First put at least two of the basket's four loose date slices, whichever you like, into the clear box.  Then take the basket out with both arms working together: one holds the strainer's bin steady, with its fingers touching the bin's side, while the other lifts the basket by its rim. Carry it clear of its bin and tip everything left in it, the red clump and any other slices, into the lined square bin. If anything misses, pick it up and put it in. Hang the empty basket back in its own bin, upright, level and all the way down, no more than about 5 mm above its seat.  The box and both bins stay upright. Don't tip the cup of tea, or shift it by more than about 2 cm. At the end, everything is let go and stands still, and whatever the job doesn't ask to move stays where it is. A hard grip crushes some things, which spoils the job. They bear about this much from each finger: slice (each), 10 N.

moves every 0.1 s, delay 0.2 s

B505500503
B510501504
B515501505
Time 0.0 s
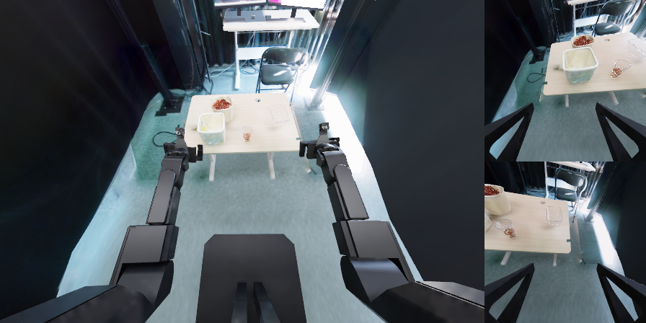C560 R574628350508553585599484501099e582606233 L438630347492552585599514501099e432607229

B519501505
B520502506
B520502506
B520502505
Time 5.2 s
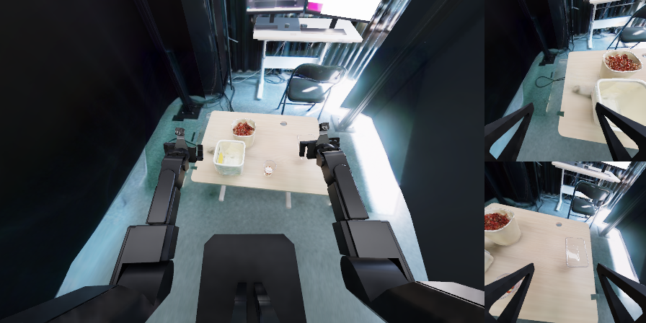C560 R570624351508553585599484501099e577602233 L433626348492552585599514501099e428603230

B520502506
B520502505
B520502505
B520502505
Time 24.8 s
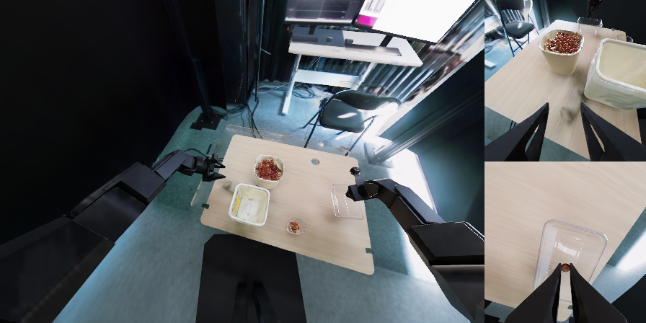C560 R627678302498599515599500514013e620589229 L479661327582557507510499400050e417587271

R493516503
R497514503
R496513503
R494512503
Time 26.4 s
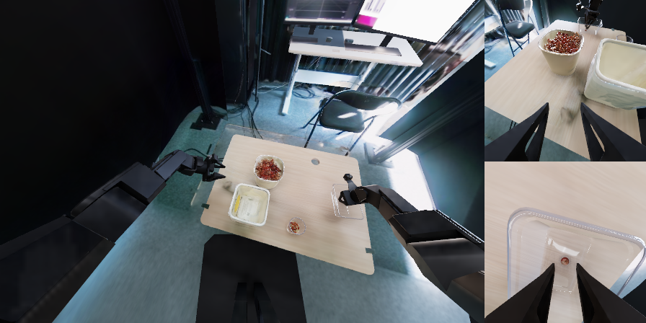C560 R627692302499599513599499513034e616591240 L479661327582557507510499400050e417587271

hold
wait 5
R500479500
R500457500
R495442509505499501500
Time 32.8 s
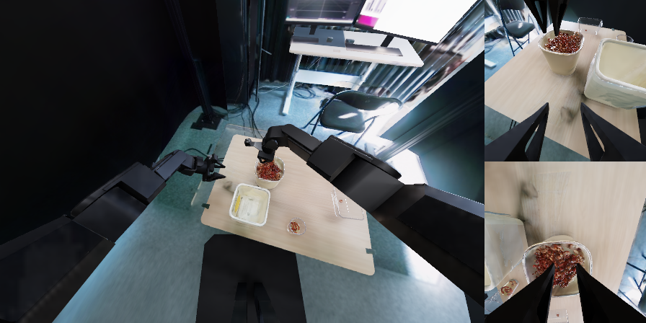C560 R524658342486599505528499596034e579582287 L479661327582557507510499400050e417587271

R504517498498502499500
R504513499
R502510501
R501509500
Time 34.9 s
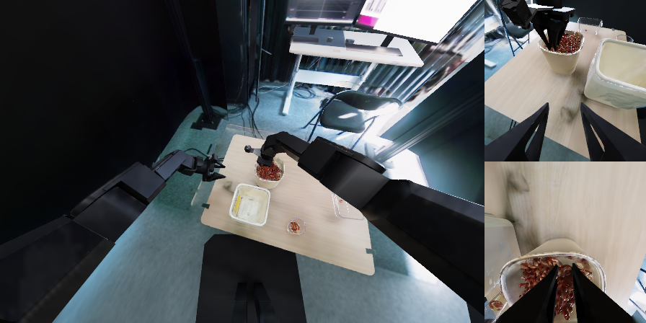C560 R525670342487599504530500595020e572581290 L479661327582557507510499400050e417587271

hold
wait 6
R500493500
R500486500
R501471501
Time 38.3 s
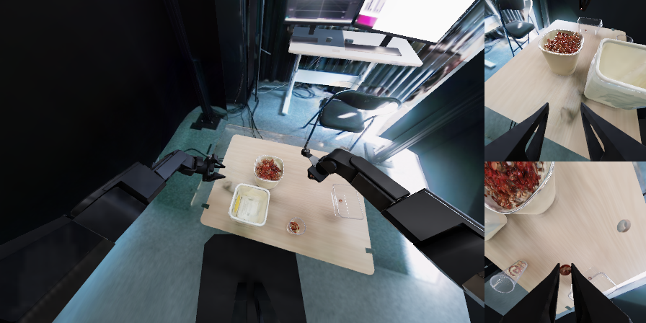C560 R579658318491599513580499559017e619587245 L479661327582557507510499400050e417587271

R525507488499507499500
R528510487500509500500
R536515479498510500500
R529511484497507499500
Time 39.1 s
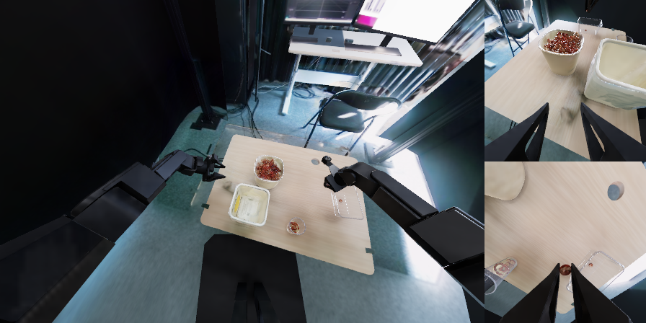C560 R597663309493599515591500542017e625584234 L479661327582557507510499400050e417587271

R530513485498508498500
R530514485499510500500
R537518479497511499500
R532515481497508498500
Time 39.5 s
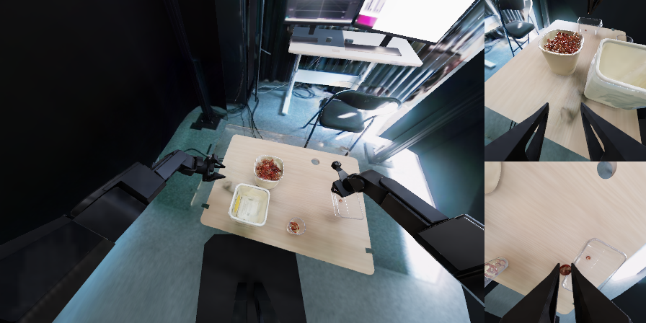C560 R607668305494599516595501532017e626583231 L479661327582557507510499400050e417587271

R525511486498507499500
R521510488498507499500
R522510487498506499500
R520510487498505500500
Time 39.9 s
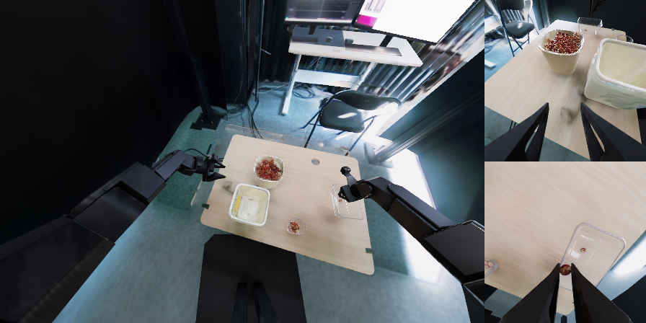C560 R615672301497599515597500523017e627582228 L479661327582557507510499400050e417587271

R518508488498505499500
R516506490498505499500
R514506490498504499500
R514506491499504499500
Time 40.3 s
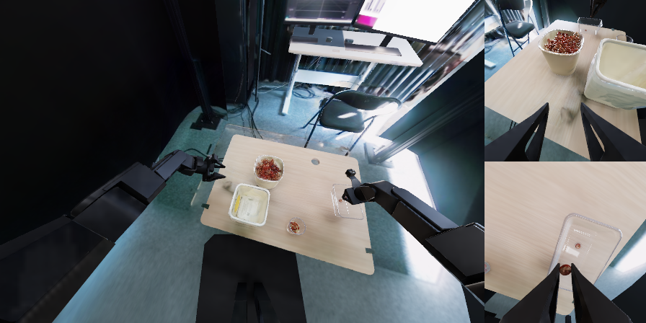C560 R619674298497599515598500519017e627582227 L479661327582557507510499400050e417587271

R514506490498503499500
R514506490498503499500
R512505492498503500500
R509503493
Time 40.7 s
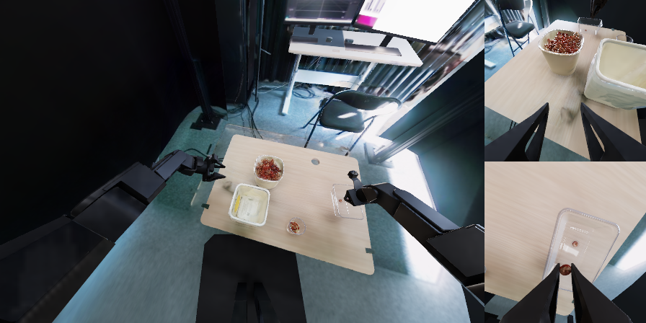C560 R622675297498599515599499516017e627582227 L479661327582557507510499400050e417587271

R508502494
R507501496
R507501496
R507501495
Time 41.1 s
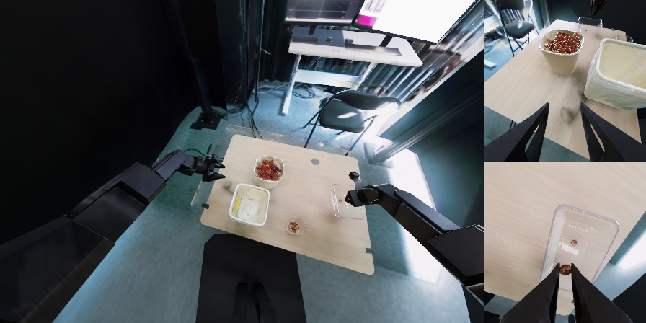C560 R623676297498599514599500515017e628582227 L479661327582557507510499400050e417587271

R506501496
R503502497
R501502498
hold
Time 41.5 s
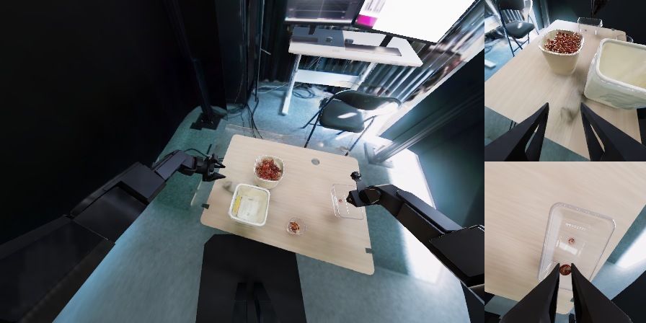C560 R624676296498599514599500514017e628581227 L479661327582557507510499400050e417587271

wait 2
R499513500
R499523499
R499528498
R493519504
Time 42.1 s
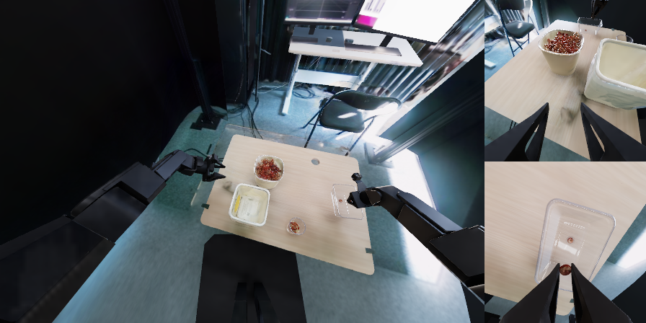C560 R627680294499599513599500513017e627582228 L479661327582557507510499400050e417587271

R495514506
R498512506
R497512505
R494511505
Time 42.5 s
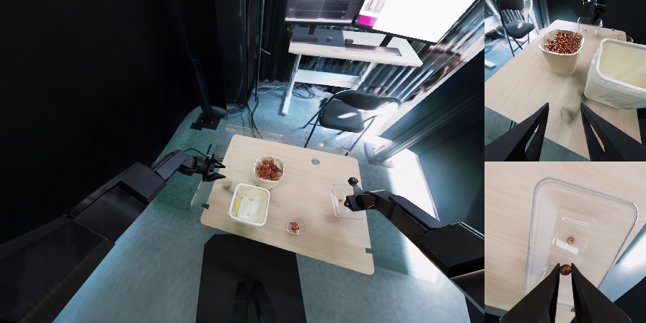C560 R627686294498599513599500513017e624585231 L479661327582557507510499400050e417587271

R494509505
R494508506
R495508506
R494509506
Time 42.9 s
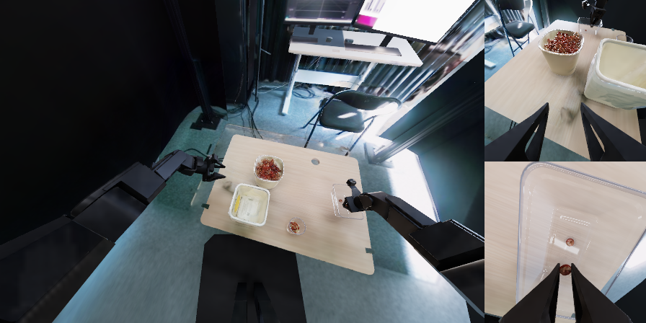C560 R627690293498599513599500512017e623586233 L479661327582557507510499400050e417587271

R494506506
R494503506501499499513
R494500507501498499513
R493500507501498500509
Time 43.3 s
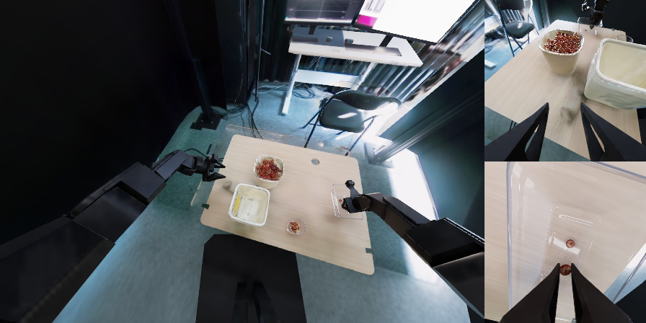C560 R627692293499599513599500512022e622587235 L479661327582557507510499400050e417587271

R492500507
R493500506
R493500506
R495500506
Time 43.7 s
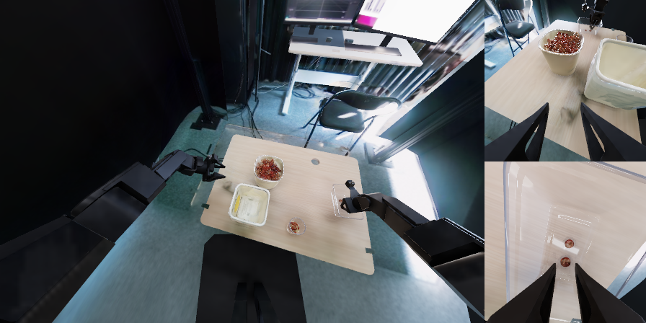C560 R626692293499599513599499513030e621587235 L479661327582557507510499400050e417587271

R497499505
R499499502
hold
hold
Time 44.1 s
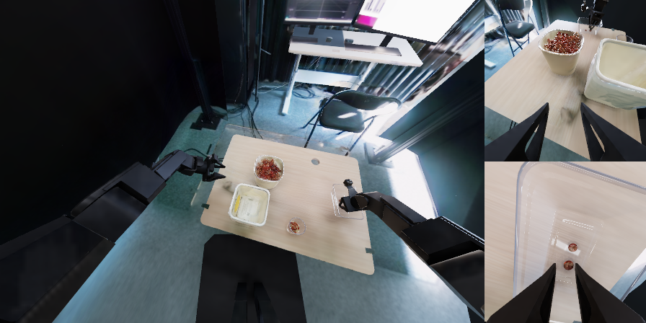C560 R625692295499599513599499513030e621587235 L479661327582557507510499400050e417587271

hold
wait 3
R501485500 L505504501
R501470500 L510507501
R501463501 L513508500
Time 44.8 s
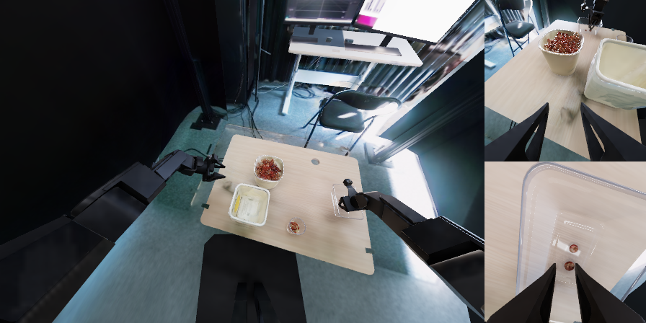C560 R624691295499599512599499514030e622586234 L479661327582557508510499400050e418587271

R503461503 L514508501
R496461505 L513508502
R492465506 L512508501
R484470510500501502500 L511507501
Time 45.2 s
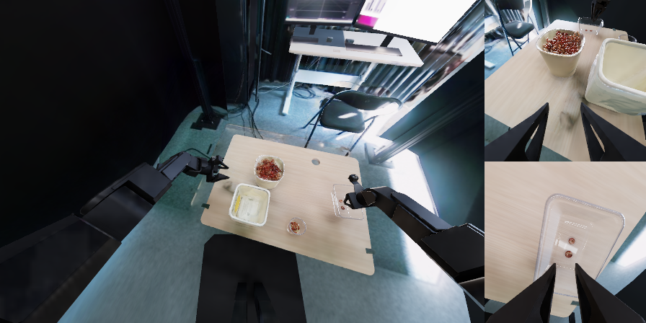C560 R624677295500599512599498514030e627583227 L484665327582557508510499400050e421589272

R479475512498503503500 L511507502
R471476516499503504500 L511507503
R481484513500502503500 L508505502
R474485517500501504500 L508505501
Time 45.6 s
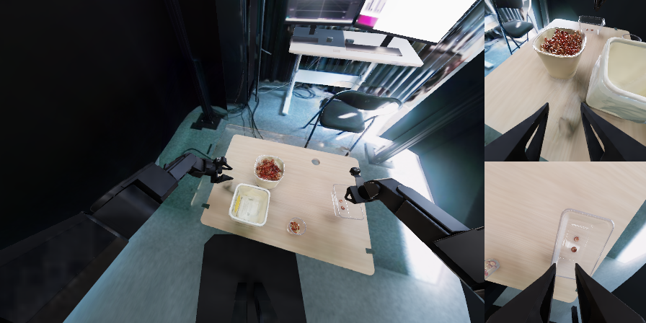C560 R618667297500600508599499510030e628581226 L489667327582557508510499400050e425590274

R472484518498503503500 L508507502
R463481523500503504500 L512507502
R472487517500501504500 L510504502
R473490515499500504500 L509504502
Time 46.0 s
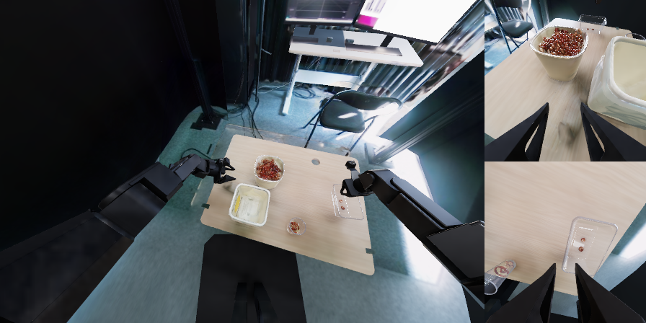C560 R611662302498600505600501506030e626583228 L491669327582557508510499401050e428590275

R474489515497503502500 L508506502
R464485521499503504500 L511506502
R470489516500500504500 L510503501
R475491514499501502500 L507502502
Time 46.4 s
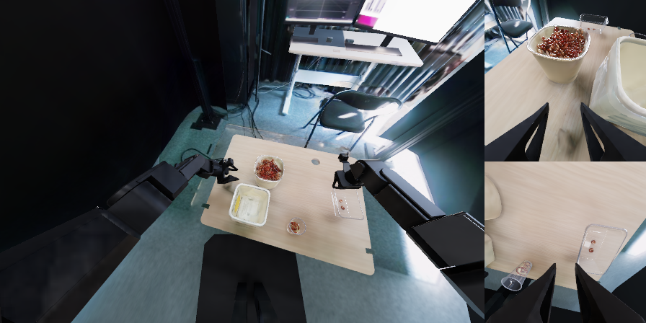C560 R599656308494600502600506501030e622587233 L496671327582557508510499401050e432590276

R475491515497503501500e494500524 L505503502
R463488522498502504500e491499531 L507503502
R473490515499500503500 L507502501
R474494513498501503500 L505501502
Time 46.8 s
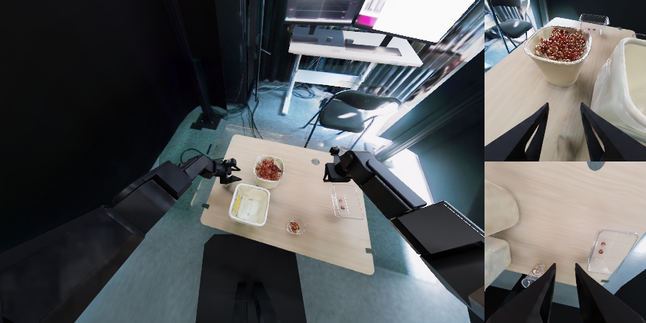C560 R592653313493600499600507498030e619589239 L498672328582557508510499401050e434591277

R470495513496503503500 L504501502
R462493521497503504500e486498534 L506501503
R476496515498501502500e496491528 L506501502
R483498512497501501500 L506501502
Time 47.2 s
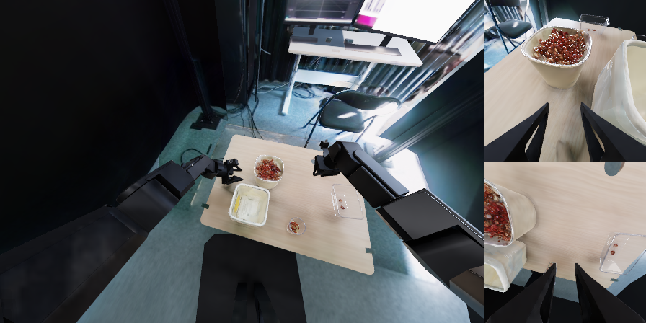C560 R577649320488599496599512494030e614589249 L500672328582557507510499401050e436591278

R482499513495505501500 L505502502
R470499517495504502500 L507501502
R473498514498501503500e490492528 L506500502
R478499512497502502500e493487528 L506499502
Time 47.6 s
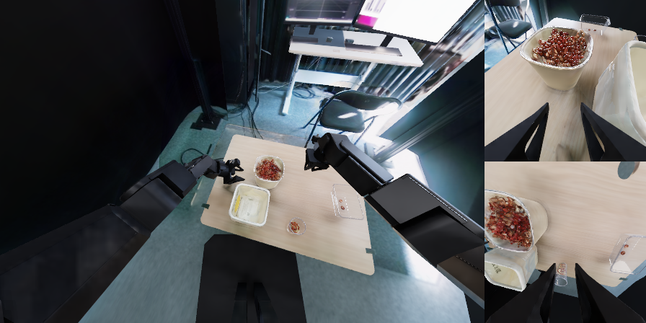C560 R568647325486599493599514490030e610588259 L503672328582557507510499401050e438591278

R486499513495503499500 L504500503
R479497520496504500500 L507500503
R477499513497502502500 L507499503
R480509508497501501500e487492521 L507499502
